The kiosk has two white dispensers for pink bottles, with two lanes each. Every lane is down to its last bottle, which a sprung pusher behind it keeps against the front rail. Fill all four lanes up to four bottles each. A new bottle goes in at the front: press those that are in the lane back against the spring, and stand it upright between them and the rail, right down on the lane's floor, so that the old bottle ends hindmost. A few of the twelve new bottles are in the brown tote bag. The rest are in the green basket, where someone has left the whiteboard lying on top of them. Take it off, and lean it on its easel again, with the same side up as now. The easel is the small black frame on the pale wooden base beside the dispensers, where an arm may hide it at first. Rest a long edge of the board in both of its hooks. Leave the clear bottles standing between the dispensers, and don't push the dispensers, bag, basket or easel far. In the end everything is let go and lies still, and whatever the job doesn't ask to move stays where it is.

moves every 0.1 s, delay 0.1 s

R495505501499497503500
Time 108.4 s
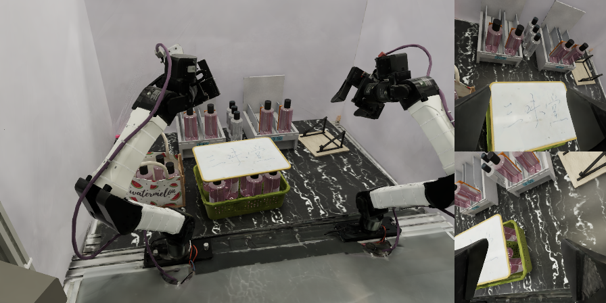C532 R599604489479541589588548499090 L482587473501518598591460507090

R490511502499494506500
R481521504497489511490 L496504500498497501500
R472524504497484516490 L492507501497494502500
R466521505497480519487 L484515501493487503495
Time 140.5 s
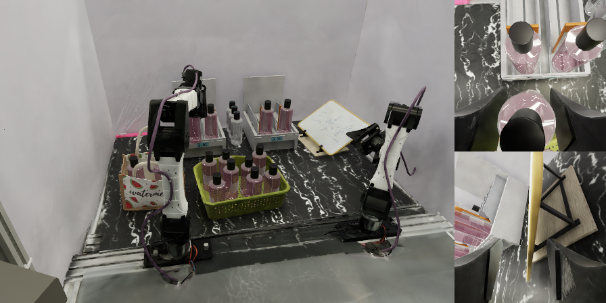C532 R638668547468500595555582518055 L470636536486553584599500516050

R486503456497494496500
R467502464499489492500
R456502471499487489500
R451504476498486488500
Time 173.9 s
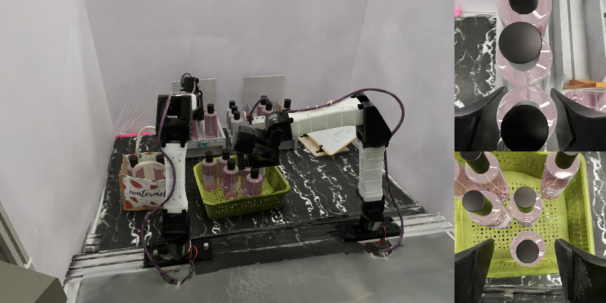C532 R526651473486558581598499518075 L465651558485554583598500518051

R489538504500499505500
R491540505500499503500
R495540505
R500537504499500497500
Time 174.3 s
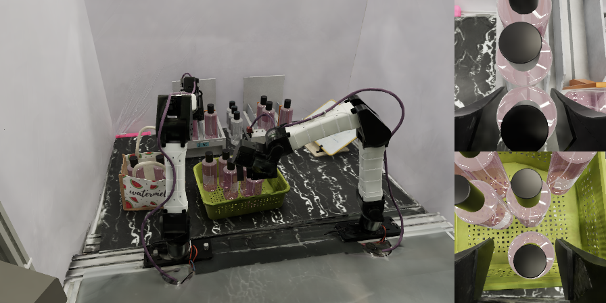C532 R525662474483557581598503518076 L465651558485554583598500518051

R504532502499500494500
R503522500499499495500
R503515499499499496500
R502510499
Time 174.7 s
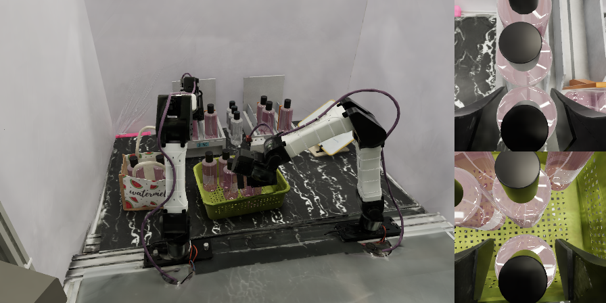C532 R526670475486557581598500518076 L465651558485554583598500518051

R500508499
R500508499499499498460
R501508499499499498460
R501508499499499498460
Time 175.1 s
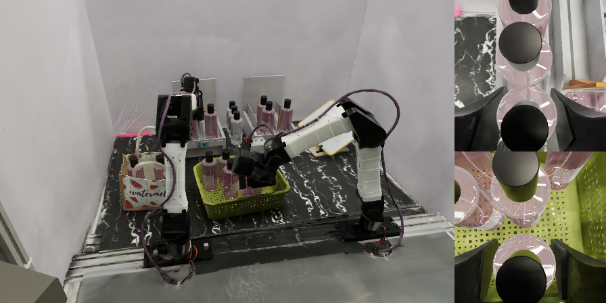C532 R526670475486557581598500518058 L465651558485554583598500518051

R501508499499499498460
R501508499499499498460
R502507499499500498460
R502507499
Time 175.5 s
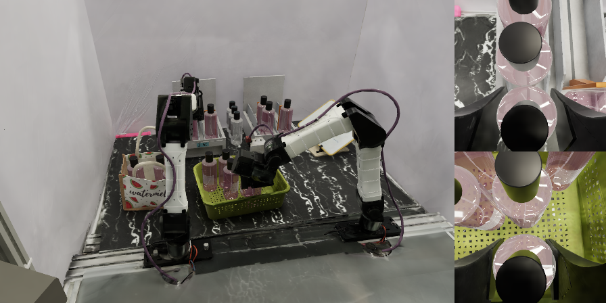C532 R526670475485557581598499519051 L465651558485554583598500518051

R502507499
R502507499 L501500500500501500521
R502507499 L502500500500501500521
R502495499 L502500500500501500519
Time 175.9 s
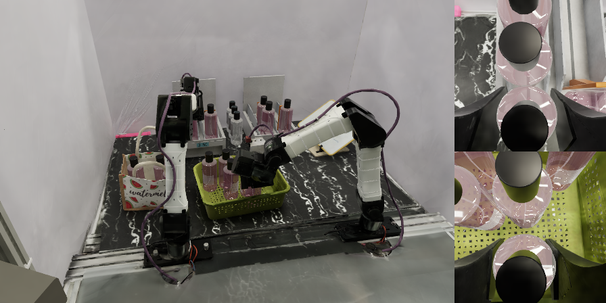C532 R526670475485557581598499519051 L465650559484552584598500519060

R502483499 L503507495496501500500
R502469499 L503513491493501500500
R502454499 L503515489492501500500
R500440500 L502516489491501500500
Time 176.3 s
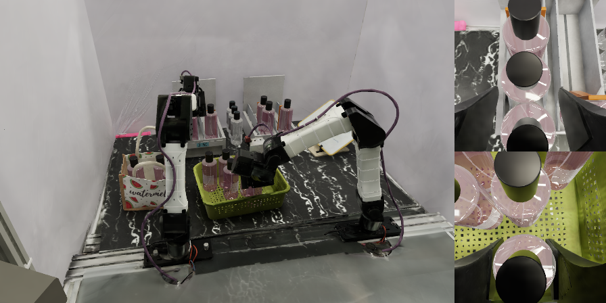C532 R527669474487558580598496519051 L465647561483547587598499519071

R497443501500500504490 L502516489491501500500
R500439501500500505490 L503511484492501500500
R506437502500500504490 L504504480494501500500
R507428502500500504490 L505497478496501499500
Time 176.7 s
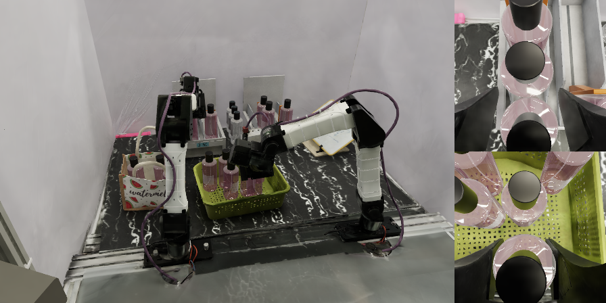C532 R526661474489560579598493519051 L465649559483551584598500519071

R514424505499500506490 L507488469
R524426507498500506490 L509482463
R532432508497500504490 L511484460
R538437512498499504490 L510487457497502500500
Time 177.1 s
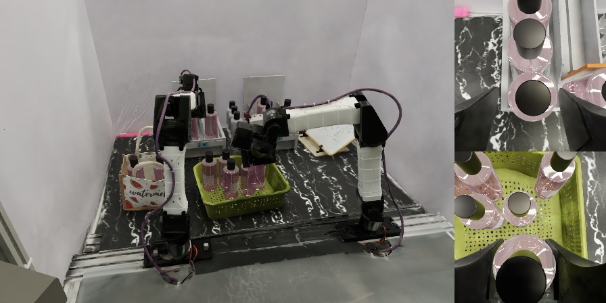C532 R528648476490562578598493518051 L466644551484551584598500519071

R539442514498498505490 L508493456497502500500
R541448515498498506490 L506499453495502500500
R539454519500498505490 L505503452494503500500
R536463521502497504490 L505504452495504500500
